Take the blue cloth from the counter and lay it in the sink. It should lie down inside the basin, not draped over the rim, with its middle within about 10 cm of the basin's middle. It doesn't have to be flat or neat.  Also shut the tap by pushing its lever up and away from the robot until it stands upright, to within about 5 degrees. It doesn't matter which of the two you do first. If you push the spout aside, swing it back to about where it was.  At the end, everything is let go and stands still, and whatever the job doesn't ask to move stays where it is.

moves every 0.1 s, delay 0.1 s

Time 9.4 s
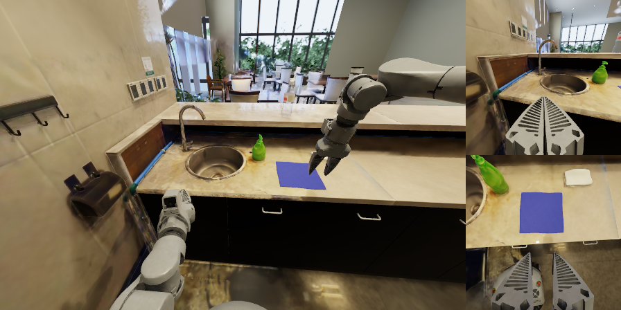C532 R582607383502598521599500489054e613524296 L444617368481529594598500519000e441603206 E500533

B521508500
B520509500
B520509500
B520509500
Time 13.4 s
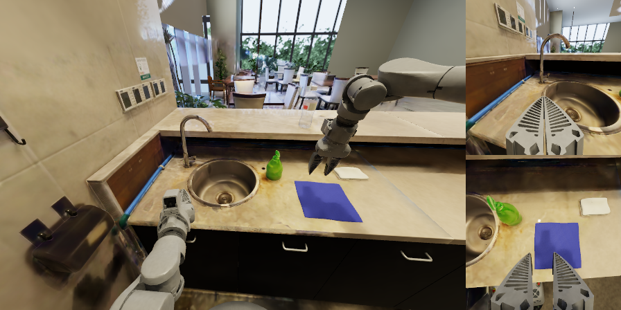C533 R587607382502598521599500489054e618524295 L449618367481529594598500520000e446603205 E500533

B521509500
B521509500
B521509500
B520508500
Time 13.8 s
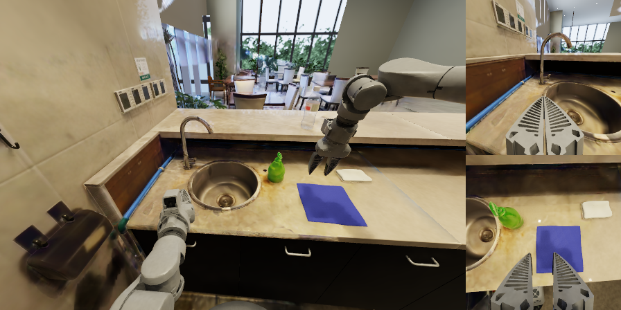C532 R588606383502598521600500490054e620523296 L450617366480529594598500521000e449602203 E500533

B520508500
B515507500
B511505500
B506504500
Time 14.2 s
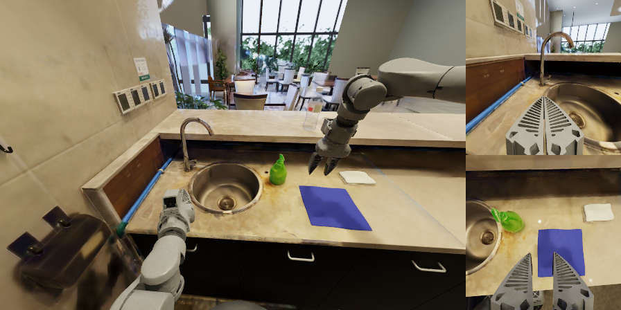C533 R584607378502598521599500490054e615524291 L445618363481529594598500520000e443603200 E500533

hold
hold
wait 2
R498521503498501500500e496507506
R494570508495502501500e484525519
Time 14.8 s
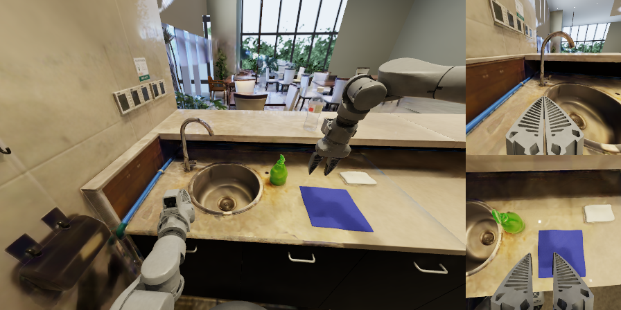C533 R587607382502598521599500489054e617524296 L449617368482529594598500519000e445602205 E500533

R489612505492501501500e475544527
R489603495492500500500e477543522
R492555492495500500500e488523510
R497517496
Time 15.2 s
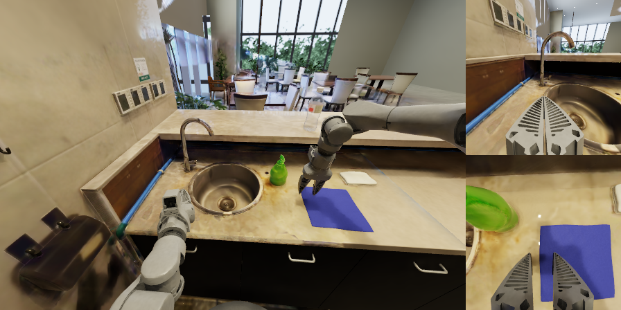C533 R584639384502599513599500488054e611535303 L449617368482529594598500519000e445602205 E500533

R500504500
R500503500
R500503500
R500503499
hold
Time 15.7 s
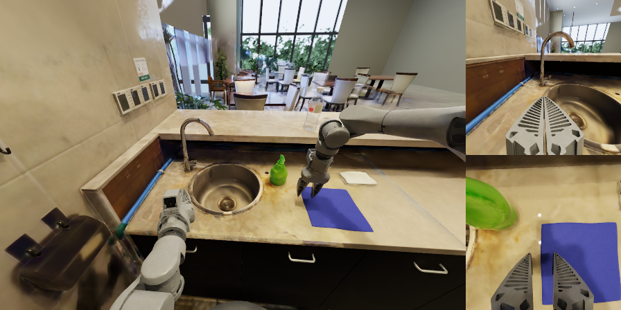C533 R584641384502599513599500487054e610537303 L449617368482529594598500519000e445602205 E500533

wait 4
R500501500
R500502500
R500502500
R500503500
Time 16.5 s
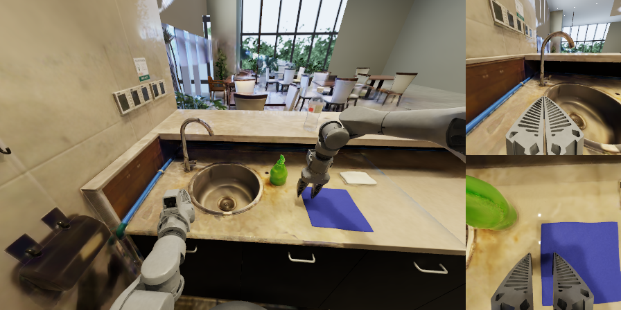C533 R584642384502599513599500487054e610537303 L449617368482529594598500519000e445602205 E500533

R500502501
R500502501e499494502
R500502500e499493502
R498496506
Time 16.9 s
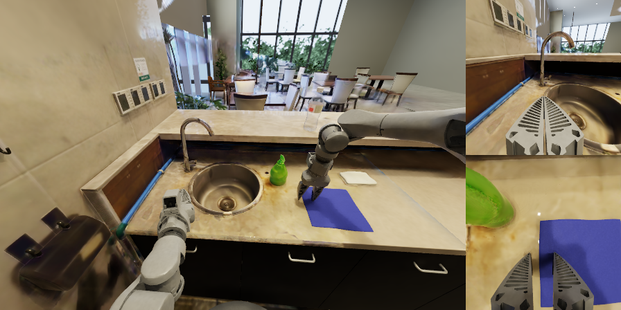C533 R584645382502599511599499487054e610537303 L449617368482529594598500519000e445602205 E500533

R497497505
R498499503
hold
R500501501
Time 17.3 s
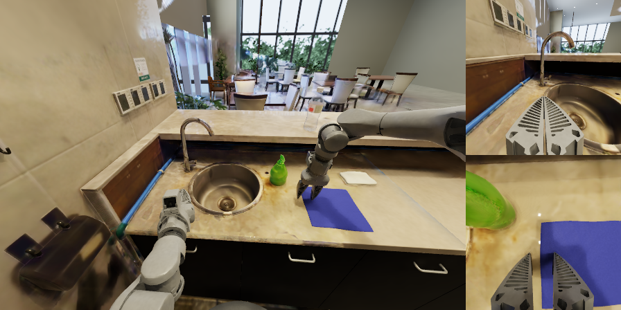C533 R584644384502599512599500487054e609536304 L449617368482529594598500519000e445602205 E500533

R500502501
hold
R500502500
R500502501
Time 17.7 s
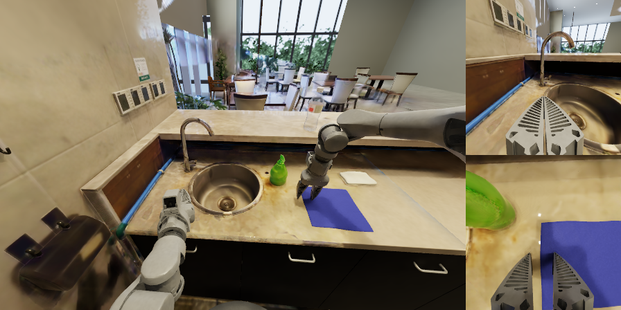C533 R584645384502599512599500487054e609536304 L449617368482529594598500519000e445602205 E500533

Re499495502
R500502501e499495502
R500500500
hold
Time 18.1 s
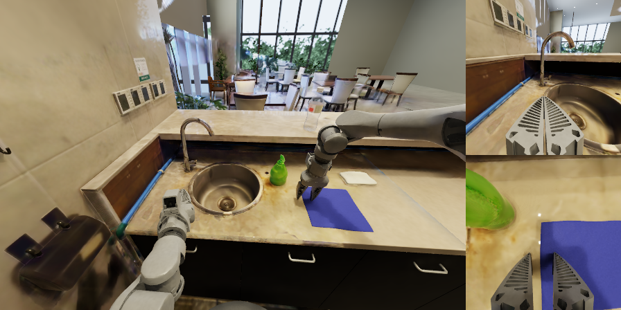C533 R584646384502599512599500487054e609535304 L449617368482529594598500519000e445602205 E500533

R500499500
R500498500
R500497500
R500496499
R500496499
R500498500500500500460
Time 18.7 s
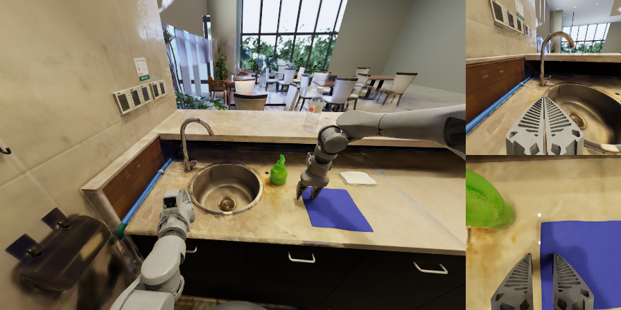C533 R584646384502599513599500487054e609535304 L449617368482529594598500519000e445602205 E500533

R500499500500500500460
R497490501500500501465
R501482500500500500486
R500471500500500500492
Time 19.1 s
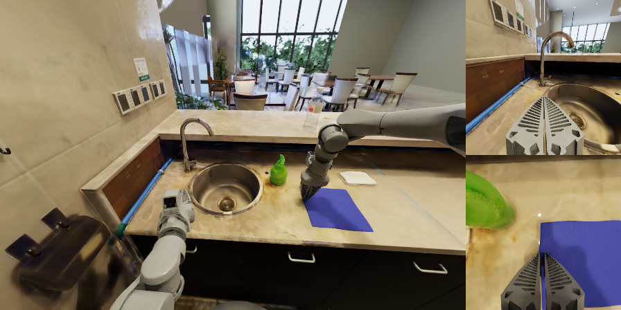C533 R584644383501599513599500487008e610534304 L449617368482529594598500519000e445602205 E500533

R499465501500500500492
R499477502500500500492
R500490502
R500496500
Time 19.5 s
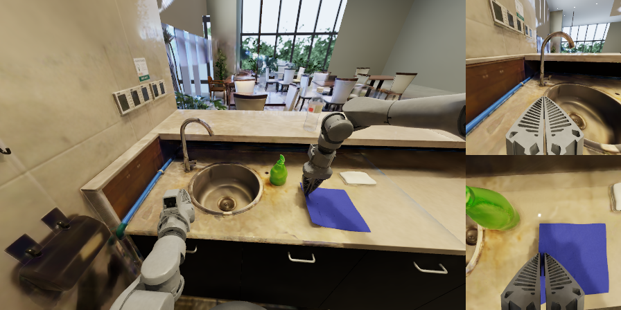C533 R584635383502599512599500487008e611530303 L449617368482529594598500519000e445602205 E500533

R500497500
R499497501
R499497500
R500498500
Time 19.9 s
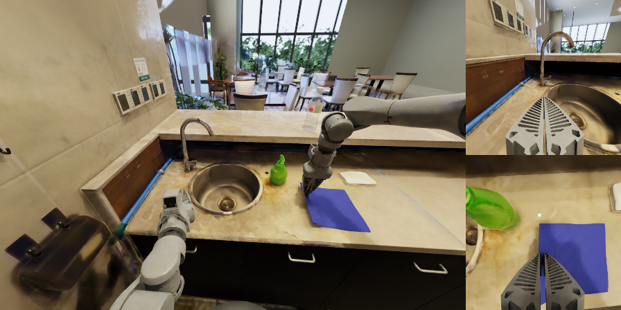C533 R584635383502599512599500487008e611530303 L449617368482529594598500519000e445602205 E500533

hold
hold
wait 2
R491492492501498500492
R483485485502496500492
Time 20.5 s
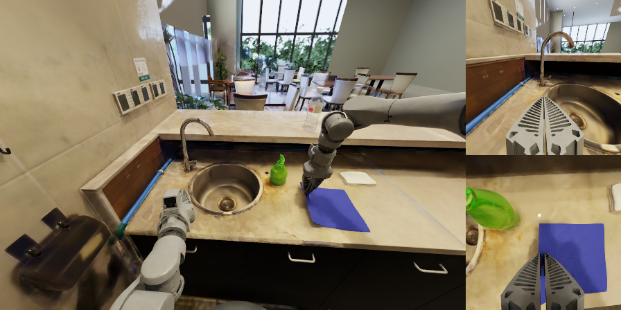C533 R583634383502599512599500488008e611529302 L449617368482529594598500519000e445602205 E500533

R472476480503494501492
R467471475503493501492
R462468476504493501492e509469486
R460468479504493501492e504465490
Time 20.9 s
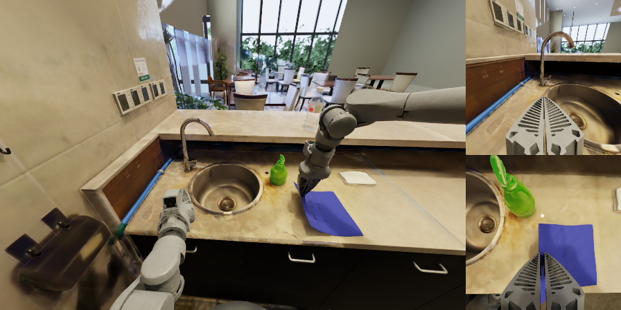C533 R572626372500599514600500497008e616524297 L449617368482529594598500519000e445602205 E500533

R454460491506493501492
R454463493506493500492
R453467497505492500492
R452467502504492501492e478462512
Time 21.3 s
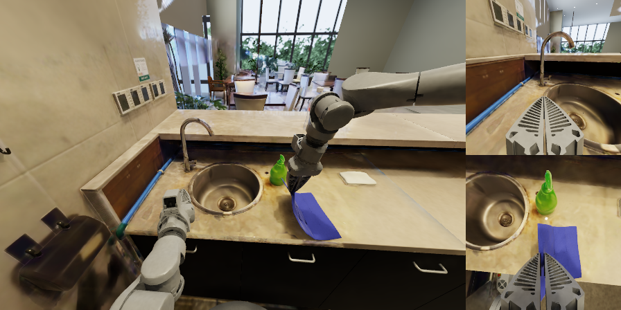C533 R555613366497598520600501507008e615512296 L449617368482529594598500519000e445602205 E500533

R453468510504492501492e471458514
R454463519505492500492
R456465524505492500492
R457468525504492500492
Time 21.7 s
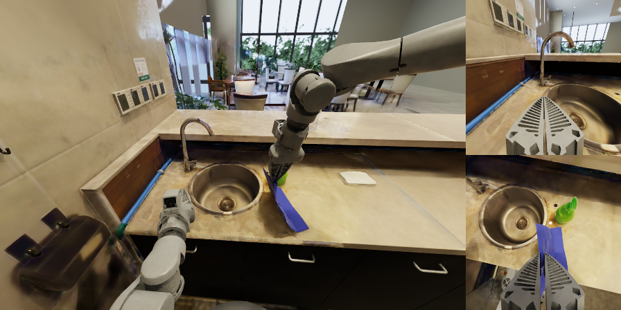C533 R536600369494597524598502517008e605500301 L449617368482529594598500519000e445602205 E500533

R460470528503492500492e460479516
R461473530503492501492e458482515
R465469535504492500492
R466469536504492500492
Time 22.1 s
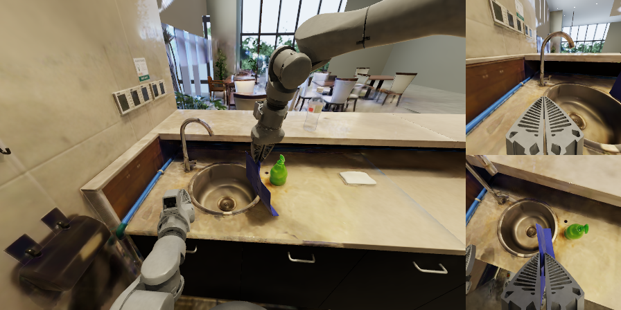C533 R521587381490596528596502528008e590494308 L449617368482529594598500519000e445602205 E500533

R471476533503492500492
R475481529502493500492
R480485523501495500492
R482488519501496500492
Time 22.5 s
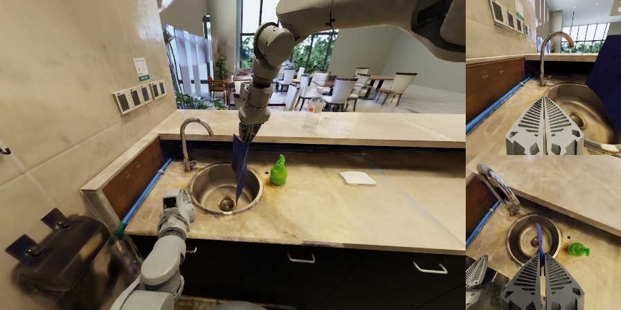C533 R511575394487594531593500537008e575496314 L449617368482529594598500519000e445602205 E500533

R486493514501496500492
R489496510
R494500504
R495502500
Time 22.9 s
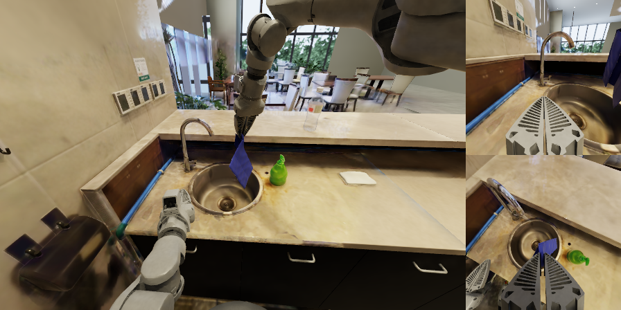C533 R507571400486594532591499541008e565500317 L449617368482529594598500519000e445602205 E500533

R497502499
R497502499
R497502499
R497502499
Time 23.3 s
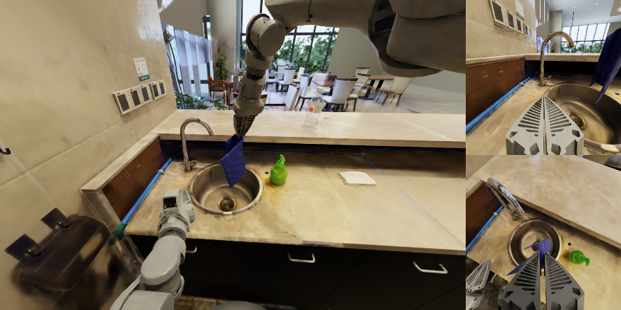C533 R506571400486594532591499541008e563500317 L449617368482529594598500519000e445602205 E500533

R498502500
R498501500
hold
hold
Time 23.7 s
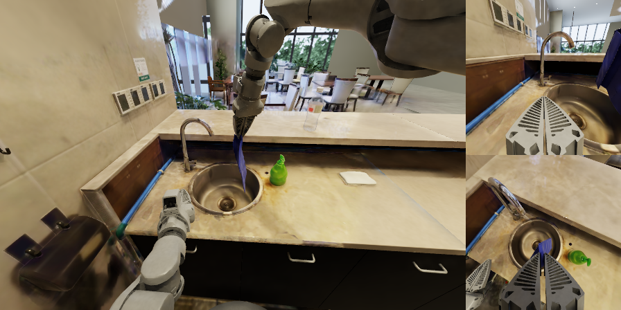C533 R506572400486594531591500541008e563500317 L449617368482529594598500519000e445602205 E500533

hold
hold
hold
R500515505e500507503
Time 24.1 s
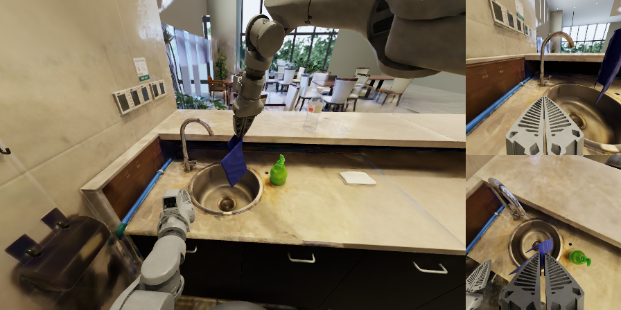C533 R506572400486594532591500541008e563501317 L449617368482529594598500519000e445602205 E500533

R499551518499502500492e495527509
R496592527499503501492e489549513
R495615526e488562512
R492611516499499500492e487560508
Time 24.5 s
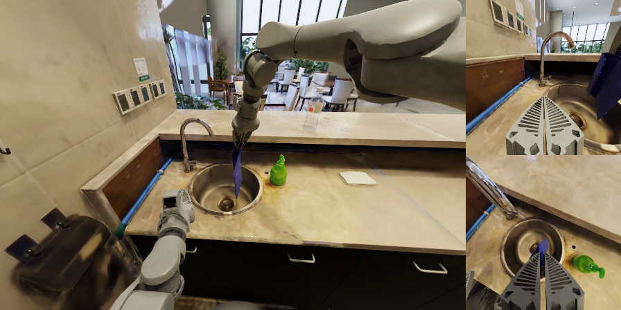C533 R505595409486594532592500539008e561512320 L449617368482529594598500519000e445602205 E500533

R492577506500498500492e489543503
R494535501e496520501
R498510500
R502501502
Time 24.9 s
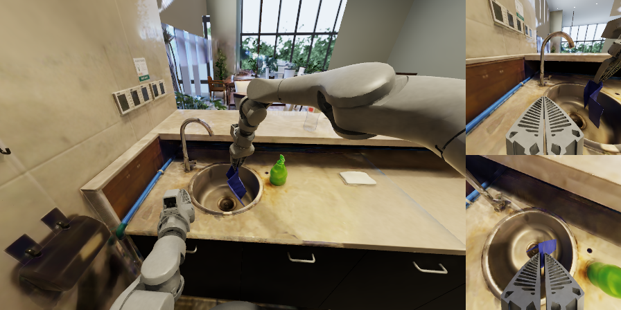C533 R503620411485594532591500541008e558527322 L449617368482529594598500519000e445602205 E500533

R502501502
R502501502
R502501502
hold
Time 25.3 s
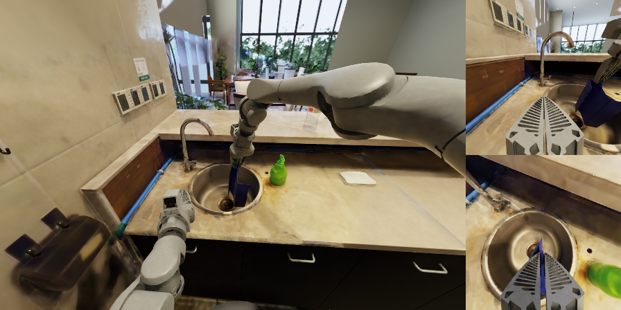C533 R503620411486594532591500541008e558527322 L449617368482529594598500519000e445602205 E500533

hold
hold
hold
hold
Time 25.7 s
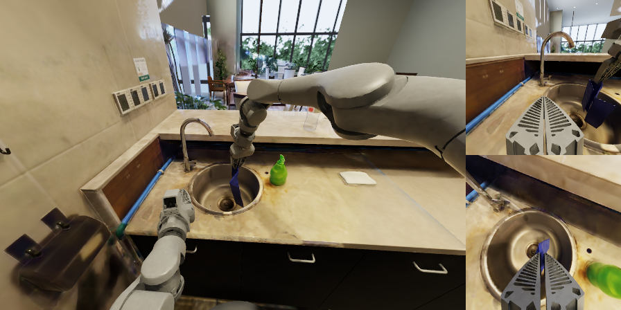C533 R503621411486594532591500541008e558527322 L449617368482529594598500519000e445602205 E500533

hold
hold
R494501498
R489503497
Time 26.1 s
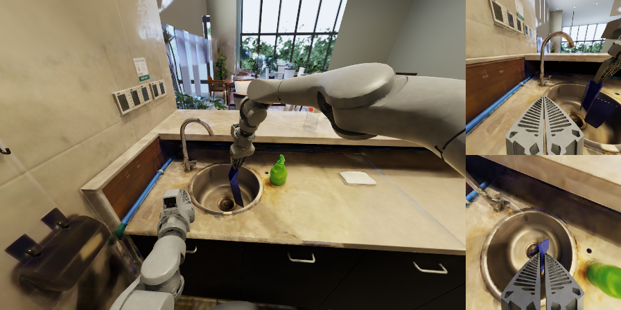C533 R503621412486594532591500540008e558527322 L449617368482529594598500519000e445602205 E500533

R485504496
R483504496501499501492
R482503495e500500500
R484503494
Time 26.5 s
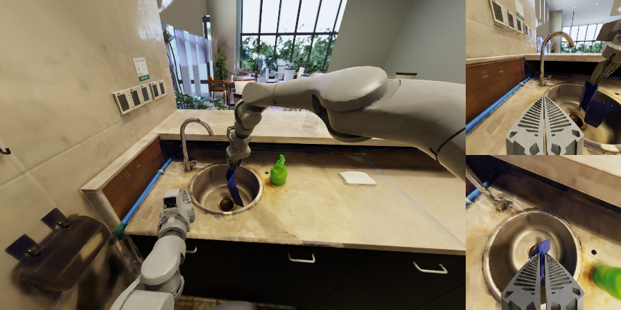C533 R498622411486593533591500541008e556528322 L449617368482529594598500519000e445602205 E500533

R484503495501500501492
R488502496
R489504497
R488506497
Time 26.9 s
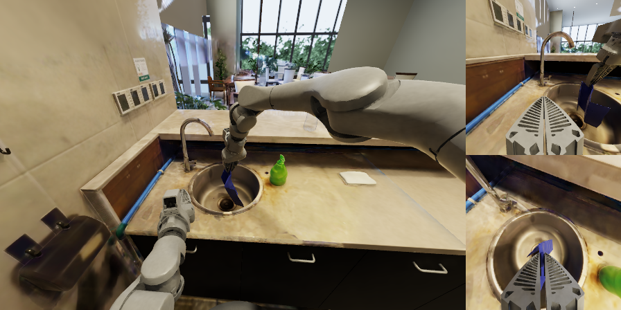C533 R494624409485593534591500541008e556529322 L449617368482529594598500519000e445602205 E500533

R485508495501500501492
R485509496
R486509495
R487509495
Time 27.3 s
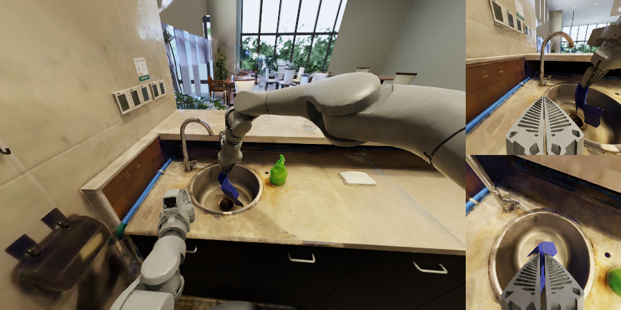C533 R489626409484592535591500541008e554530322 L449617368482529594598500519000e445602205 E500533

R487509495501500500492
R488510496
R489512495
R491513497500500501492
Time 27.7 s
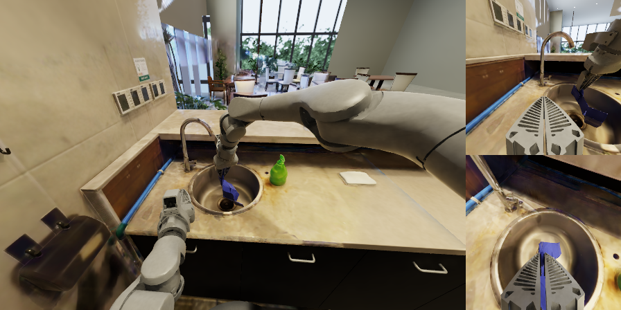C533 R484630408484592536591500541008e551533321 L449617368482529594598500519000e445602205 E500533

R491513497
R491514497501500500492
R491513497
R493513498
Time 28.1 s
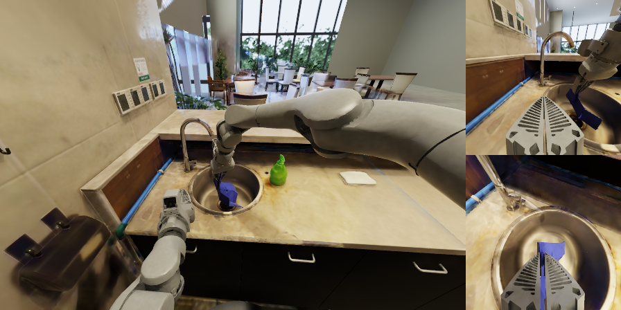C533 R480635407483591537591501541008e549537320 L449617368482529594598500519000e445602205 E500533

R494513499501499500492
R493514498
R493515497
R493515498501500500492
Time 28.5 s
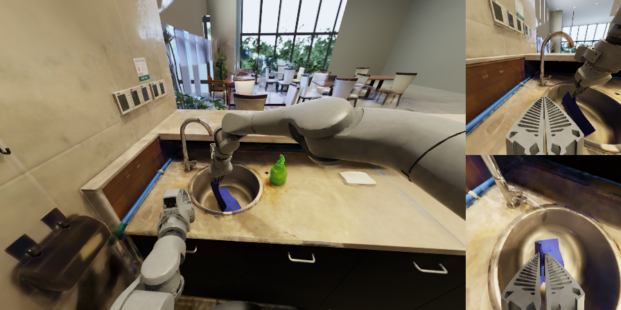C533 R478640407483591538591500541008e547540319 L449617368482529594598500519000e445602205 E500533

R493514498
R494515498
R494514499501500501492
R494515497e499513497
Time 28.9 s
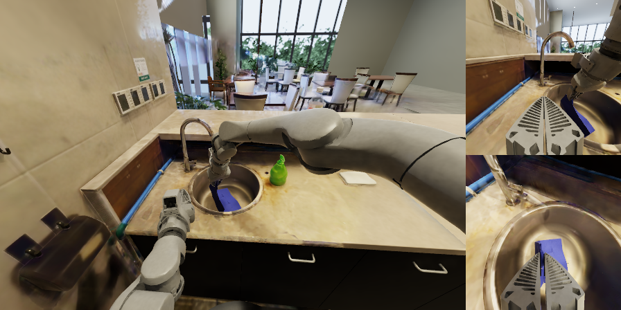C533 R475646407482590540591500541008e544545318 L449617368482529594598500519000e445602205 E500533

R497516498
R498517498
R496517496500500500492
R497517496e498511496
